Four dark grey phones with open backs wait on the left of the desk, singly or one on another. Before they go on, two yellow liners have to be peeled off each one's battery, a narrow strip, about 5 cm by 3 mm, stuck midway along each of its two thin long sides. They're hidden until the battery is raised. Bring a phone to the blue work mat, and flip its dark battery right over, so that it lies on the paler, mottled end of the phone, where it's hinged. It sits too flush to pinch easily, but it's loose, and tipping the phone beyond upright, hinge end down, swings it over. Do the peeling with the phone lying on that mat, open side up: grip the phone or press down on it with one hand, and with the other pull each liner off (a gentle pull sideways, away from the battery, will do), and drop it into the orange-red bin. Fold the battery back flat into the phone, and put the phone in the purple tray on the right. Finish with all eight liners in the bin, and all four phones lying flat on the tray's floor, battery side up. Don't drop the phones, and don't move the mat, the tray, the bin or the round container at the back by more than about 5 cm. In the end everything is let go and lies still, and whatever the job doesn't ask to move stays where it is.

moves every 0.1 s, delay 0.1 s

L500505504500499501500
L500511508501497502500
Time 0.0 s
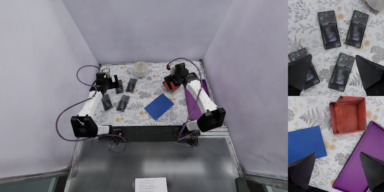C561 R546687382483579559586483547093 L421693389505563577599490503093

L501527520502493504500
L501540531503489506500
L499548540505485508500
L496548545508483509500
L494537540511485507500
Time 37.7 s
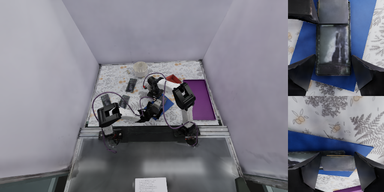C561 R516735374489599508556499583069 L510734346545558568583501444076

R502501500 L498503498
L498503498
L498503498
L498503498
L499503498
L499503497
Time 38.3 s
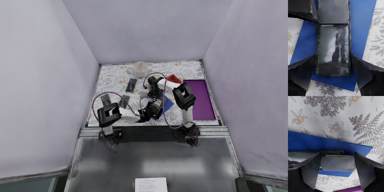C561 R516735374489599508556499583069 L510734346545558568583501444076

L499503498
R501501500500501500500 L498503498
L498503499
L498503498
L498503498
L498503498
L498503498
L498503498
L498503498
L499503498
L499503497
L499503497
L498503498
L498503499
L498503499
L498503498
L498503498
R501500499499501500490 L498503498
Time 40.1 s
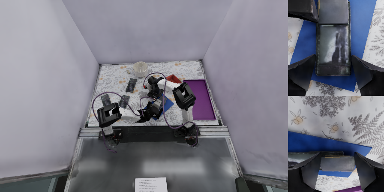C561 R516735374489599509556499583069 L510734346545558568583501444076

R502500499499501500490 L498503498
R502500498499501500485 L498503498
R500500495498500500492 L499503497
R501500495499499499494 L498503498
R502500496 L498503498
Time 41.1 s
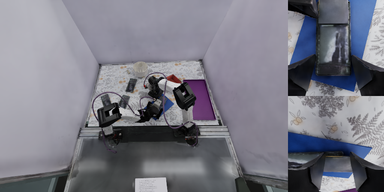C561 R516735374488599509558500582052 L510733346545558568583501444076

R502500498 L498503498
R502500498500499498504 L498503498
R502500498 L498503498
R502500498 L498503498
R502500498 L498503498
R502500498 L498503498
R502500498 L498503498
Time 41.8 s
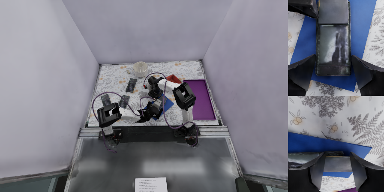C561 R516735374489599509557499582052 L510734345545558567583501444076

R502500498 L498503499
R501500499499501500500 L498503498
R501500499499502500500 L498503498
R498500502499507500500 L498503498
R495499505499512500500 L498503499
R490499509499518500500 L498503498
R486499513499522500500 L498503498
R480499516500520501500 L498503499
R477499518501517503500 L498503499
R476499518503512504507 L498503499
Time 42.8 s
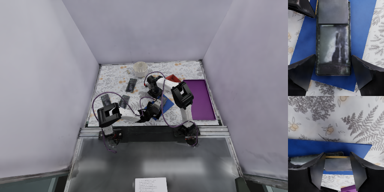C561 R516735375495600507569498572051 L510733345545559567582501443076

R476499519504508505500 L498503498
R476499518505505507500 L498503499
R476500518506503507500 L498503499
R477501518506502508500 L498503499
R477501518506501508500 L498503498
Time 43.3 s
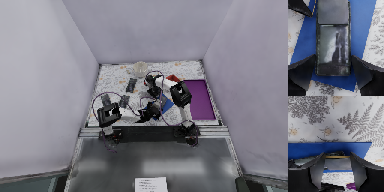C561 R516735375499600506575497567052 L510734345545559567582501443076

R477501518506501508500 L498503498
R476501518506501508500 L498503498
R477501518506501509500 L498503499
R479500516506500508500 L497503499
R485500512505500507500 L497503499
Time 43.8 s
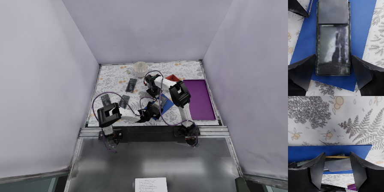C561 R513735377498600507575497566052 L510734345545559567582501443076

R491501508503500504500 L498503499
R495502504 L498503499
R498501501 L498503498
L498503498
L498503499
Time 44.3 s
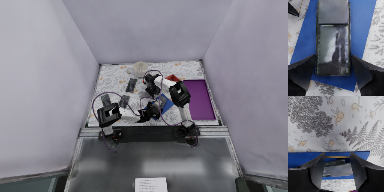C561 R510735380493599511575498566052 L510734345545559567582501443076

L498503499
L498503499
L498503499
L498503499
L498503499
L498503499
R502497500 L498502499
R502493501 L498502499
R503483504 L498501499
R506474505 L499500499
R515464511500501500500 L499499499
R524457514499502500500 L499498499
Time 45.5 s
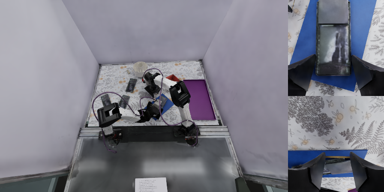C561 R509731382492599512575498566052 L510734345545559567582501443076

R541453524499505500500 L499498499499500501518
R554450532500506501500 L499499499499500501518
R564457537500507501500 L499498499499500501516
R568467537499506500500 L499496504
R568485538498505500500 L500492504
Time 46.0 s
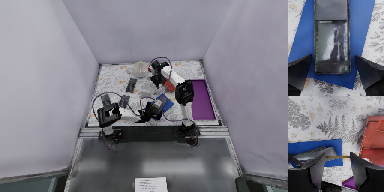C561 R523713396490598518582498557052 L510735344545561565582501443092

R567500538496505500500 L500491504
R559512532496503500500 L500482504
R551516527497502501500 L500474504
R536517517 L500463505
R523516512499497501500 L503452506503501498500
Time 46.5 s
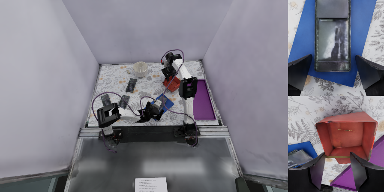C561 R546714411491598518588499548052 L508735343543563564582501443092

R514513508500497501500 L508447508505501496500
R509511507500497501500 L514443511506501492500
R508508506 L521444515508500488500
R508506505 L525445517510500485500
R508504504 L528446518511500483500
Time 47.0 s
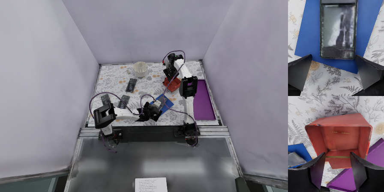C561 R549718413490598515587501549052 L502734340535573559581509442092

R508502503 L530447519511500482500
R508502503 L530447519511500482500
R507502503 L531446520511500482500
R507502502 L531448519511499482500
R504502501 L526458517509499484500
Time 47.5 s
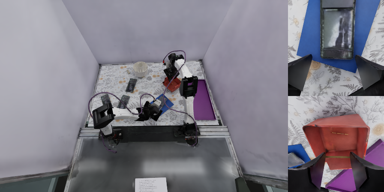C561 R550718414490598516587501549052 L504729341537570561581508442092

R501502499 L519474512507499488500
R499502498 L513488507504499492500
R499502498 L510494505503499494500
R499502498 L508496503502499495500
R499501498 L506499501501500497500
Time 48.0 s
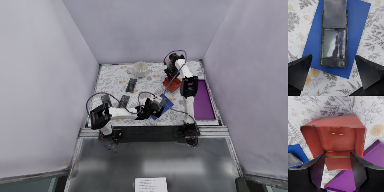C561 R551718414490598517587501550052 L509720345544562565582503443092

R499501498 L503502500
L500504498
L499505498
L498506498
L498506498
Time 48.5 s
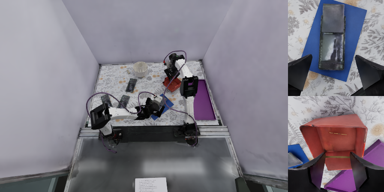C561 R551719414490598516587501550052 L510719345545559566582501443092

L498506498
L498506498
L498505498
L498504498
L498503498
L498503498
R500500500500500500514 L498503498
R501500500500500500512 L498503498
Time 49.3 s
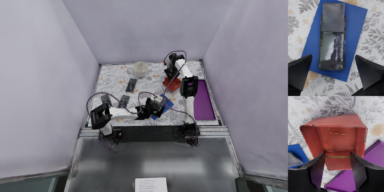C561 R551719414490598516587501550053 L510720345545560566582501443092

R500500500500500500509 L498503498
L498503498
L498503498
L499502498
hold
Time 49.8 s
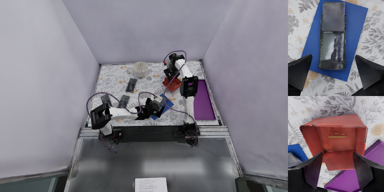C561 R551719414490598516587501550064 L510720345545560566582502443092

hold
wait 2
R501496500 L496498505500499500500
R500494500 L491497510500498500500
R500486499501501500500 L477494523500496499500
R498478499 L464491537501493499500
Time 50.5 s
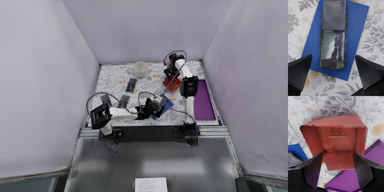C561 R551719414490598516587501550064 L508722346543562566583502444092

R495472493504508500500 L451483550502491499500
R491470487506514500500 L448474557503491497500
R484474473509525499530 L447474558503492497500
R477472467514533499530 L445478558503493498500
R472471467520540498521 L445486556503495499500
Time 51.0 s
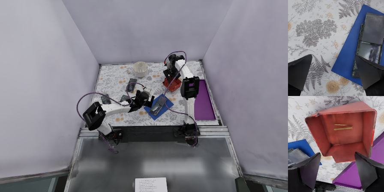C561 R549716406493599514592501539082 L488718366532562572591501458092

R471473471523544499500 L446490555503496499500
R470483470523545499500 L448493556503497498500
R469493466521545499500 L450494559505497498500
R466500459520543499500 L454497560505498498500
R463503454519541499500 L458497562506498498500
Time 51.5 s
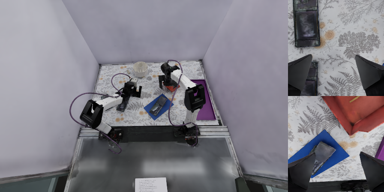C561 R536712385507595530600494497093 L462720387521564573596501471092

R462504450520540499500 L470494557508500497500
R462505448520540500500 L479491552510501496500
R468508452518538500500 L493493537510503497500
R474510455516536499500 L501495528510503497500
R487514469514531499500 L506490522510503497500
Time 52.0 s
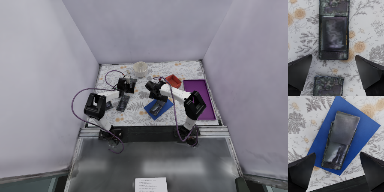C561 R516717361520590538592496462093 L448728400517566573597501477092

R496520480511525497500 L506487519509502498500
R506524492508518496500 L504486515508502498500
R509523501507512496500 L503487513507501499500
R509515506506507497500 L503488512506501499500
R505509508506504498500 L502489512506501499500
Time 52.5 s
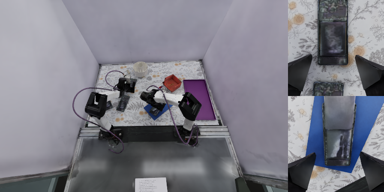C561 R513726351529588538581498442093 L449728402519563575597500475092

R503503509506502498500 L502489511506501499500
R504501508505502497500 L502489510505501499500
R505500507505502496500 L501491508504501499500
R506500506504501496500 L501493506
R506499506504501496500 L500494505
